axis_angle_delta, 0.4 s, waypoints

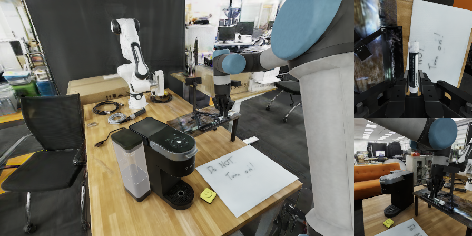R 605 -237 268, -18 2 -98, -98 9 18, 16. Camera 156 415 682, 68 -54 -49, -63 -77 -3

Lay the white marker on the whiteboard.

position: -2.3 0.1 2.1; rotation: -0.68 -0.74 0.02 0.3; gripper: 0.0
